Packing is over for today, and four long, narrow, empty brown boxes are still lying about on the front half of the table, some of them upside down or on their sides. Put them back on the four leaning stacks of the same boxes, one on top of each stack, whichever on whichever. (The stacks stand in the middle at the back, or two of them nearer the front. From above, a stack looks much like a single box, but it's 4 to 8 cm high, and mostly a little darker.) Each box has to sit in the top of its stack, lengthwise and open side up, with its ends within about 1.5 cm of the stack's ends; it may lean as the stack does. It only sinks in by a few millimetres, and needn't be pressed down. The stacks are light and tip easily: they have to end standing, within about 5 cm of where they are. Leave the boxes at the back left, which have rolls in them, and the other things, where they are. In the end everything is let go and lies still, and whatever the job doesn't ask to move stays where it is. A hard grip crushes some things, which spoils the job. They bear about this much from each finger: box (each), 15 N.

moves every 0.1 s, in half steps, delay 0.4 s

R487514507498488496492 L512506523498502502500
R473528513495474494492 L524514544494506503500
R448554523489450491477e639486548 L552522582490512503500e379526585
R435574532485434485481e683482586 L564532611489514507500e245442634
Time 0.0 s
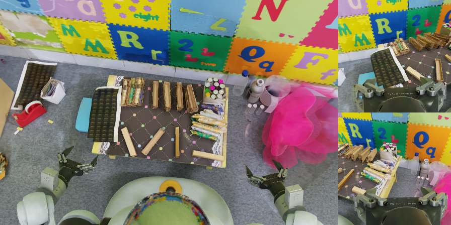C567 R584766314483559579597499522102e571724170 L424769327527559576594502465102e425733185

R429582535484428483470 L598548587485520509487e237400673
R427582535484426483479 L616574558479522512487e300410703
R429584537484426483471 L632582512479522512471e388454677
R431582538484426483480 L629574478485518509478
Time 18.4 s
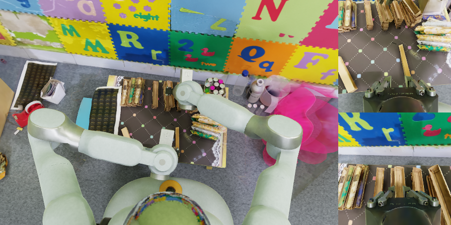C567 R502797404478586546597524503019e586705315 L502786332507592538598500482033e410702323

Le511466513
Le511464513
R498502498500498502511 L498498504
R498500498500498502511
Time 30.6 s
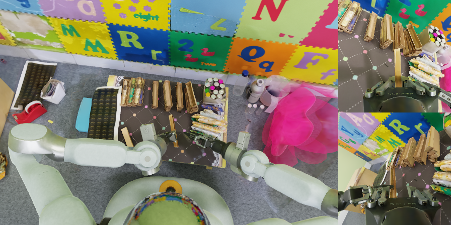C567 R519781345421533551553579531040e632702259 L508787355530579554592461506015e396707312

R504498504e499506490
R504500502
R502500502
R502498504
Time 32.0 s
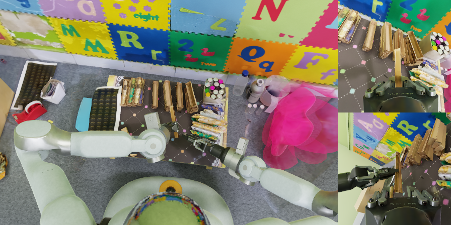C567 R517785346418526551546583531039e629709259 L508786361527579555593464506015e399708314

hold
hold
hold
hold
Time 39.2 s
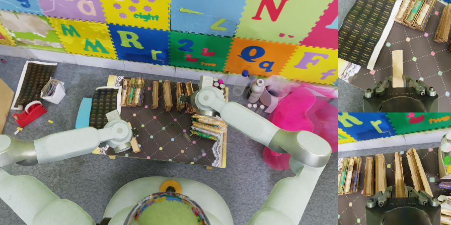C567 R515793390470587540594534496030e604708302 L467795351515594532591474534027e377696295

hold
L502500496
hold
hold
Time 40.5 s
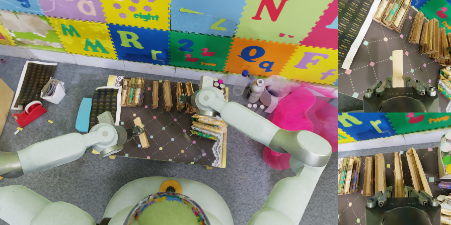C567 R516792389470587539594534496030e607706300 L475790352536586537583452529027e371695285

R502476411508508568505 L566476522516504436500
R507494399504508570506 L562480520516504438500
R507494403504508570500e543524374 L564482522517504440500e536584515
R509496405506508570506e524528393 L554488519514504451500e542586516
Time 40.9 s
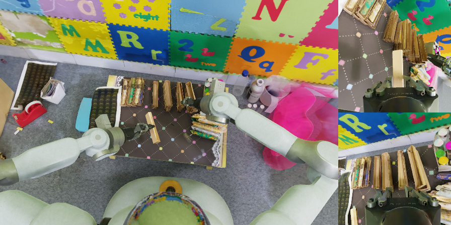C567 R517780379450575544582557496031e618705287 L489782356568559544557420518027e370698282

R507500405504510570500 L544492520510502459500
R510510417501508556505 L528496518508502473500
R508512429500506548500 L517502510505500484500
R506510453499504532500 L505502508501500492500
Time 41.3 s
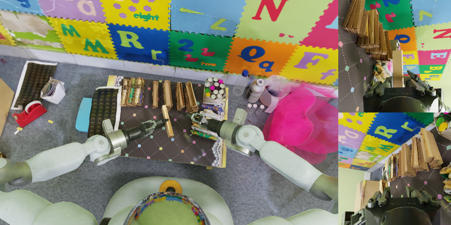C567 R516773361421534551539592499037e628708263 L504775359588517545517402505027e375709284

R501514468498502518500 L502504502
R499504486501502508500e493518487
R497508494e495512490
hold
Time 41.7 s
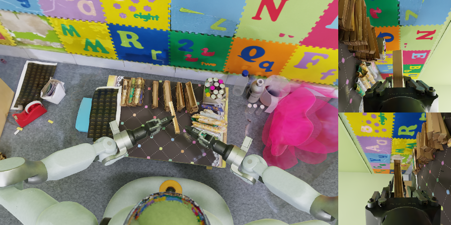C567 R518773347417503555504600500042e628713254 L508774361590502544502400502027e380718286

hold
hold
hold
hold
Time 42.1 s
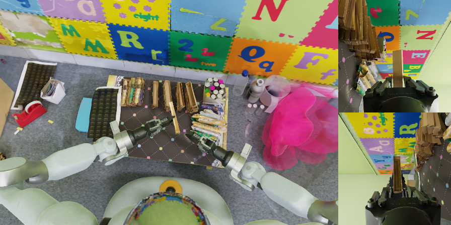C567 R518773345417500556501600501042e628716252 L508774361590503544502400502027e381718286

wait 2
R483500512498496500500
R468500523498494502500
R463494532500498502495
R467496529500500500495
R478494518500500500494
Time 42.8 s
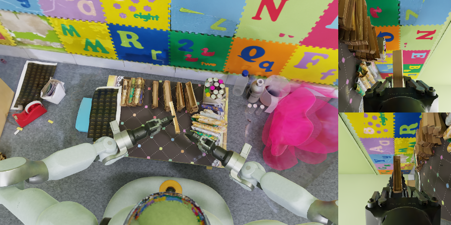C567 R517774346416501555501600500042e627717253 L508774361590502544502400502027e381718286

R487496513500500502494
R497498508500500502494
R498496504500500500494
R502496504500500500494
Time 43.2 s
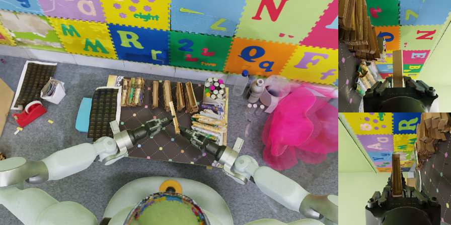C567 R510774350415501553501600499037e624720257 L508774361590502544502400502027e381718286

R502496502500500500494
R502496502500502500494
R502498502500502500494
R502498502500500500495
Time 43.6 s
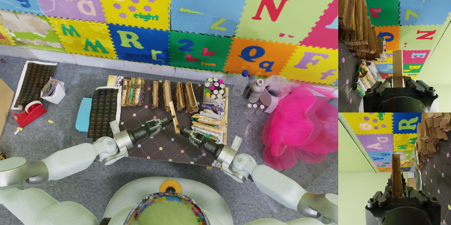C567 R509774351415501553500600499030e623721258 L508774361590502544502400502027e381718286

R502500500500500500495
R502500500500500500507 L500502498500500500514
L500502498500500500512
L481500490500500500509
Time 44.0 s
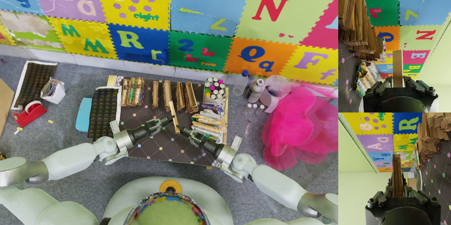C567 R509773351415501553500600499027e623721258 L508774362590502544502400501027e381718286

L462500481
R488508517503502486500 L422492479500498502506
R475516532503502470500 L394482478500500502506
R451516555503502445500 L381472491500500502513
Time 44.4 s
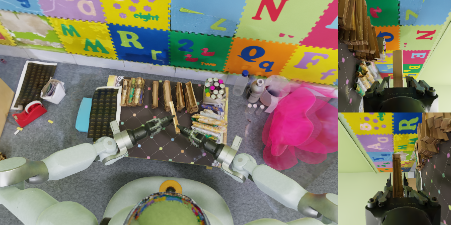C567 R509773351415501553500600499027e624721258 L507773361590502544501400501038e379716285

R433520574505502427500e471514559 L382466503500500500510e459448446
R421504580509500425500e448530585 L400464509502500500512e470460453
R423504583509502427500 L411472512502496502508
R421506584509502425500 L440482507500498502507
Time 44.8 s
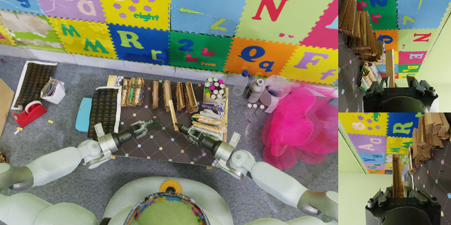C567 R506781358421523556527596498027e621721263 L487770357590503544502400502046e372708278

R421514582507502423500 L462490505
R428514573506502433500 L484494503
R436514568507500441500e351504602 L492496505
R460516548504500457500e387504563 L496498502
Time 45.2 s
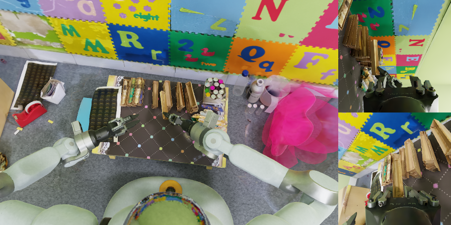C567 R494787375448562559576565499027e607725282 L470765358589503545502400502058e367701271

R471510529502500476500 L496498502
R493508517501502486500 L496498502
R494502505 L496498502
L498498502
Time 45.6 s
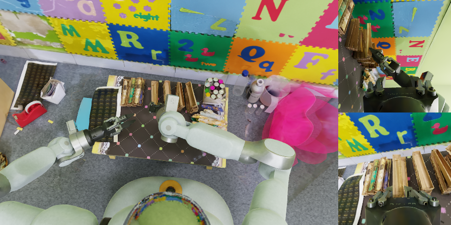C567 R482790387478575562596528500027e584726304 L469764358589503545502400502060e366699270

hold
hold
hold
hold
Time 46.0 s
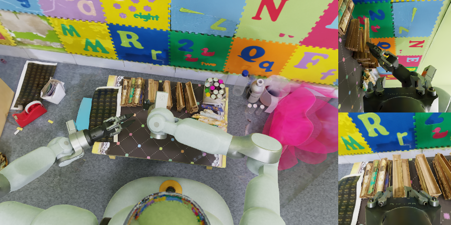C567 R481791390483576562597523499027e577726307 L468764358589503545502400501060e366699270

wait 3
R511504513
R524510526
R529524529
R529536528
R515534513
R508532501
R500518498
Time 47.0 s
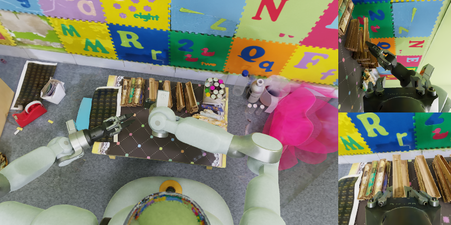C567 R484793393483576563597523499027e577726307 L468764358589503545502400501060e366699270

R498506496
R498500498500498502514
R498500498500498500509
R500500498500500500506
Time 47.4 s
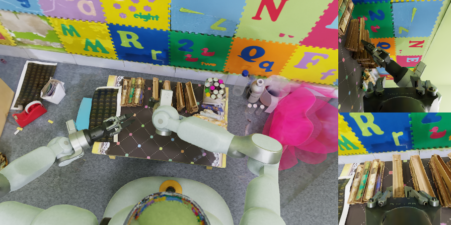C567 R486799395484576562598522499027e577726307 L468764358589503545502400501060e366699270

hold
hold
hold
hold
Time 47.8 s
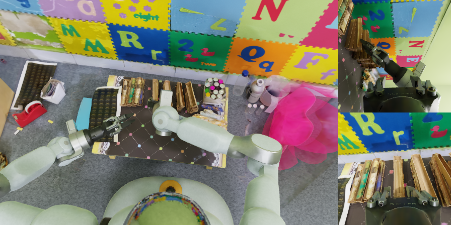C567 R485799395483576562598522499036e578726307 L468764358589503545502400501060e366699270

hold
R505484488
R508470475
R522444452500498500500
R536424434500496498500
R567432438499492492500
R589452442497486488500e590482454
R610464448497486484500e595480441
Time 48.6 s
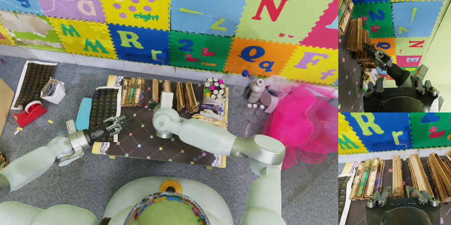C567 R488794389484577562598521499036e583725305 L468764358589503545502400501060e366699270

R608468446499488486505
R606468446499486486507
R606470446497486486505
R590472456499488488500
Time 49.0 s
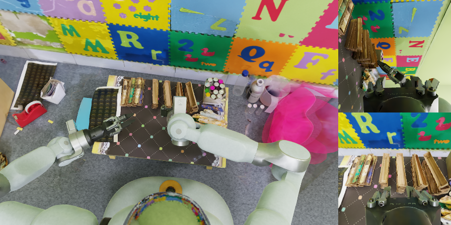C567 R506783377486579559599513507036e600720297 L468764358589503545502400501060e366699270

R573478463499490490500
R548486474499494492500
R531490485499496494500
R511496491
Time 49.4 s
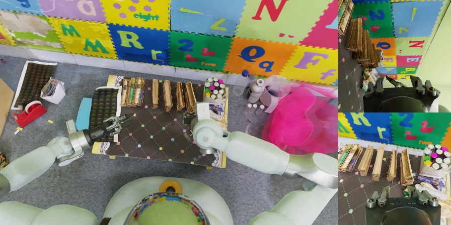C567 R527778366488581557599503516042e616712286 L468764358589503545502400501060e366699270

R504498498
hold
hold
hold
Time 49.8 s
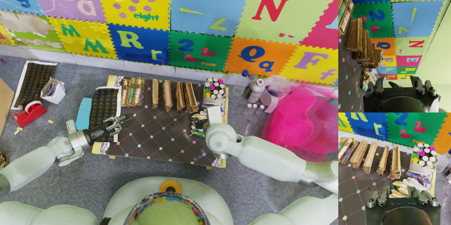C567 R535776363490582556598499519042e622707280 L468764358589503545502400501060e366699270

hold
hold
hold
hold
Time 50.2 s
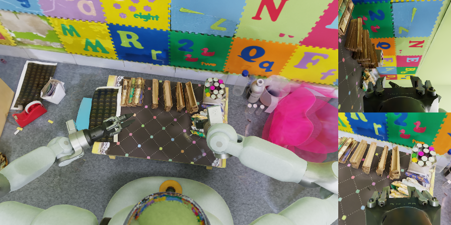C567 R535776363490582556598499519042e622707280 L468764358589503545502400501060e366699270

hold
hold
hold
hold
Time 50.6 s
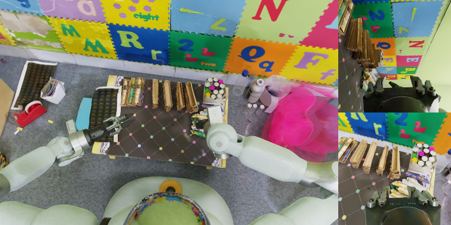C567 R535776363490582556598499519042e622706280 L468764358589503545502400501060e366699270

hold
hold
hold
hold
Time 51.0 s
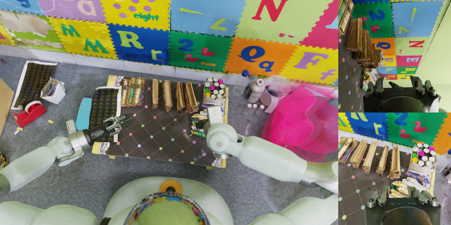C567 R535776363490582556598499519042e622706280 L468764358589503545502400501060e366699270

done
